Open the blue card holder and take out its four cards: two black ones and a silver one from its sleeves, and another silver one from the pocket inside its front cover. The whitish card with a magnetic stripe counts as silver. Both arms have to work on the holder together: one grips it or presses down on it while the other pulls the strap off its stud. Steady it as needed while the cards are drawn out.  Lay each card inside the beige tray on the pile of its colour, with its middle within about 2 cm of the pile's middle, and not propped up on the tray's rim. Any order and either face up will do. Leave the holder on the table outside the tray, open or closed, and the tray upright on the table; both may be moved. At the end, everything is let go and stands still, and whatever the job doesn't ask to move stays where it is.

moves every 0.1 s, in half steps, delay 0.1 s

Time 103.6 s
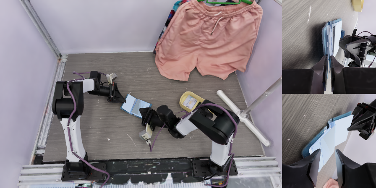C560 R496720346417546532457411518031 L476719364592539503539409486005

R480456507506498512500
R480456507506498512500
R480456507508498513500
R480456507508498513500
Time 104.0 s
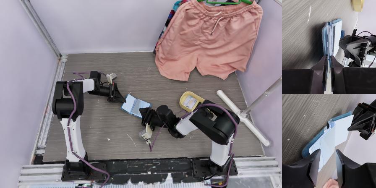C560 R496720346418547532457412518031 L476719364592539503539409486005

R480456507508498513500
R480456507508498513500
R480456507508498513500
R480456507508498513500
R480456507508498513500
R500500500500500500500
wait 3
R505492496
R511484495503498500500
R515486496498498486470
R520486497492498474470
R520484503490498466481
R515470511492496464500 L499502502507502500495
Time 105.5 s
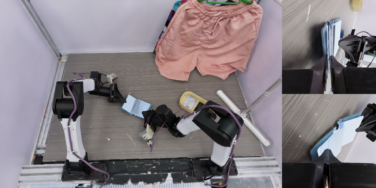C560 R498721345422555530450417523000 L477718363592539502539408490005

R522484507489498457500 L494502508510502500495
R541510498483500448500 L481504519516498499495
R550520492480500443500 L480504520516498499495
R553518489480500443500 L483504520513498499495
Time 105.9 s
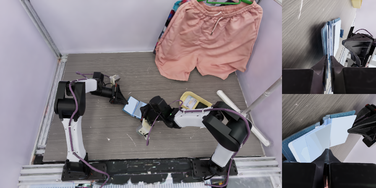C560 R496716348431567526437426525000 L479718360592539498539408491005

R547516490481500444500 L485502517513498499495
R543522489481500444500 L492502514510498500495
R542534486478500442500 L498502509507500500495
R543542485477500441500 L501502506
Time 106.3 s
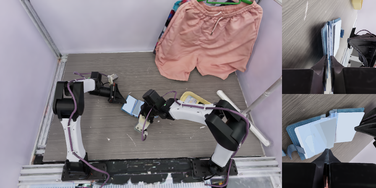C560 R497715350446582521424442530000 L477718362592539501539409487005

R546538484477500441500
R546532484478500442500
R547526487478500442500
R548524485478500442500
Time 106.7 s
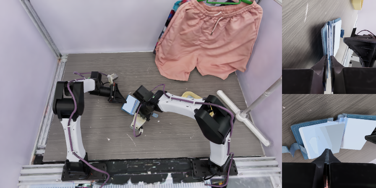C560 R497718350465593513413463534000 L477718363592539502539409486005

R550520482483500453500
R553518479488500466500
R552512476491500476500
R542508484493500482500
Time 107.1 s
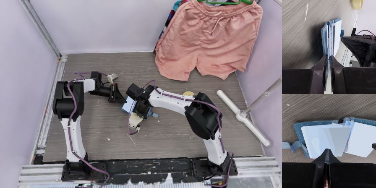C560 R498720350480598507409479535000 L477718363592539502539409486005

R535506489495500486500
R530504492498500489500
R525504493499500492500
R518502496499500494500
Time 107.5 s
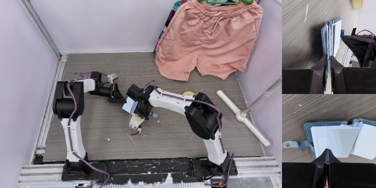C560 R501720349485599505408484536000 L477718363592539502538409486005

R515502496
R510500497
R504498501
R500494503
